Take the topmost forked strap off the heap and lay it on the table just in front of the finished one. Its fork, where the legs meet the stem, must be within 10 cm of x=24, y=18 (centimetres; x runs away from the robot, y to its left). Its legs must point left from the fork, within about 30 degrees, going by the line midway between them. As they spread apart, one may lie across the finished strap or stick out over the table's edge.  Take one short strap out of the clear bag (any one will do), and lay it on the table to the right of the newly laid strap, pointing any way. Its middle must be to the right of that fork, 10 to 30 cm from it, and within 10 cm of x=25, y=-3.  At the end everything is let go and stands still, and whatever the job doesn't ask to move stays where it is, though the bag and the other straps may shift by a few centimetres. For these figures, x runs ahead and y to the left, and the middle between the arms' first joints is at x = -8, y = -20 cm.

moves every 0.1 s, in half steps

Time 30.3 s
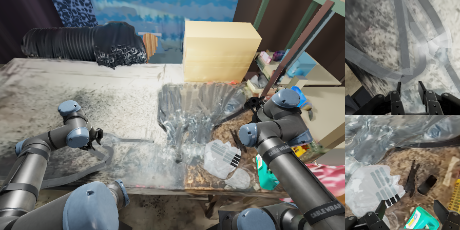C549 R602675369503597525588485545088 L397699357500600500556500583036

R522736468459430491500
R522720454462434495500
R521698446466440498500
R519668444470446500500
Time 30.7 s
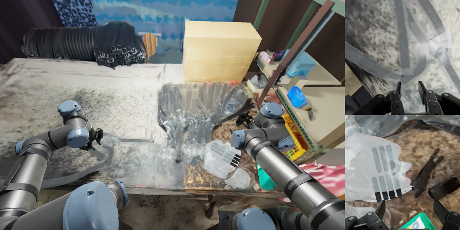C549 R605702364502600509571492570088 L397699357500600500556500583036

R515636447476456501500
R511598459482468502500
R508564471488480503500
R504536482494488501500
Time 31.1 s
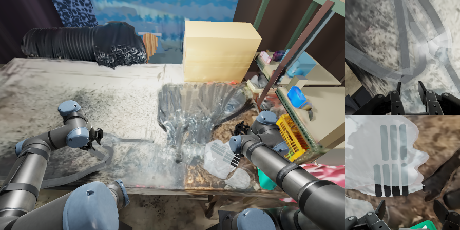C549 R606715359500600501560499580088 L397699357500600500556500583036

R501520490496494501500
R500510496
R500504498
hold
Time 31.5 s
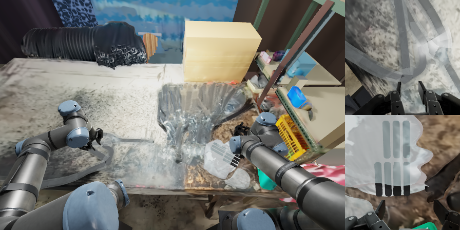C549 R606716358500600500558500581088 L397699357500600500556500583036

hold
hold
hold
R500508500500500500460
R500516502502500500460
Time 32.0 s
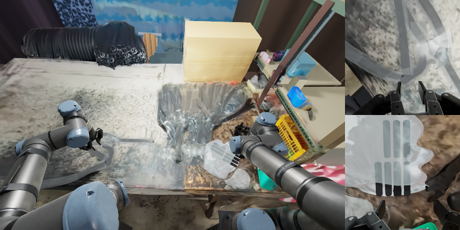C549 R607717358500600499558501581088 L397699357500600500556500583036

R500522502502500500460
R500524502
R500524500500500500460
R500524500500500500461
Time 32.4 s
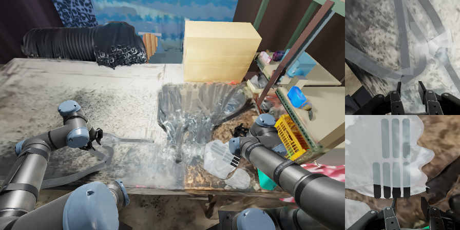C549 R607719359500600500558500581048 L397699357500600500556500583036

R500522500500500500476
R500520500500500500476
R500518500500500498481
R500518500500500498492
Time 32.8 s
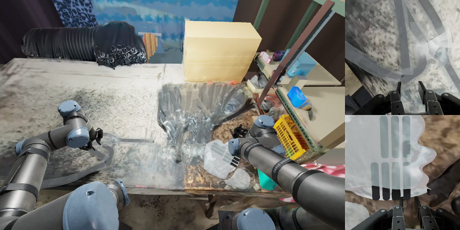C549 R607722359500600500558500581024 L397699357500600500556500583036

R500514500
R500514500
R500512500
R500512500
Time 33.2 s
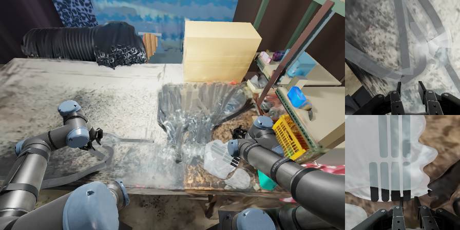C549 R607723359500600500558500581024 L397699357500600500556500583036

R500510502
R500510502
R500510502
R500510500
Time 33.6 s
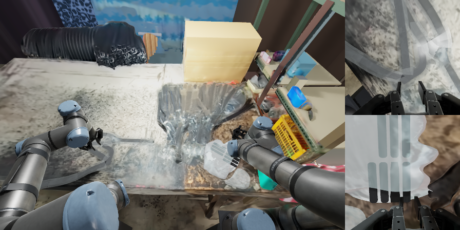C549 R607724359500600500558500581024 L397699357500600500556500583036

R500510500
R500508500
R500508500
R500508500
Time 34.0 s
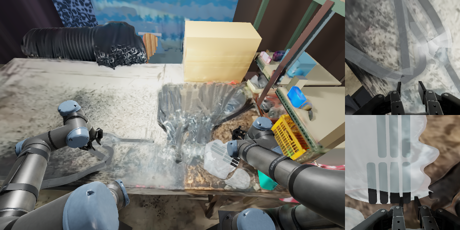C549 R607725359500600500558500581024 L397699357500600500556500583036

R500510500
R500510500
R500508500
R500506500
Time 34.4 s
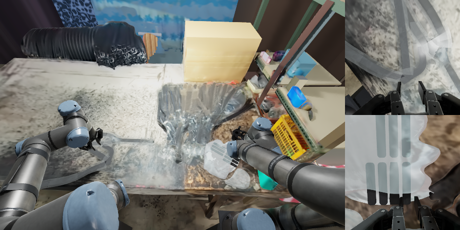C549 R607726359500600500558500581024 L397699357500600500556500583036

hold
hold
hold
hold
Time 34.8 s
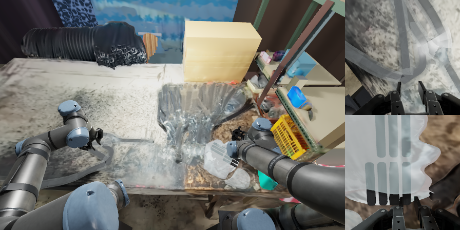C549 R607727359501600500558500581024 L397699357500600500556500583036

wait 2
R498500500
R498502500
R498504500
R498506500
R500506500
R500508500
R500506500
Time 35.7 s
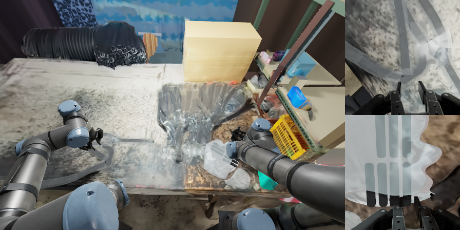C549 R606728359501600500558500581024 L397699357500600500556500583036

R500506500
R500504500
R500504500
R500504500
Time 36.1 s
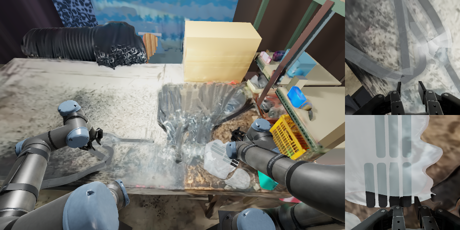C549 R606728359501600500558500581024 L397699357500600500556500583036

R500504500
R500504500
R500504500
R500504500
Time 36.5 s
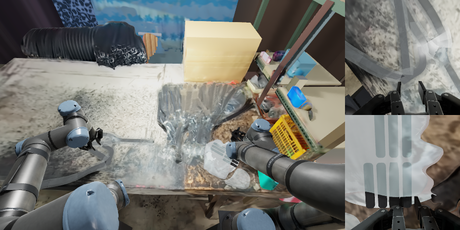C549 R606729359501600500558500581024 L397699357500600500556500583036

R500504500
R500504500
R500504500
R500504500
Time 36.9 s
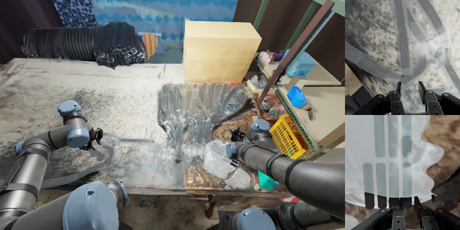C549 R606729359501600500558500581024 L397699357500600500556500583036

R500504500
hold
hold
hold
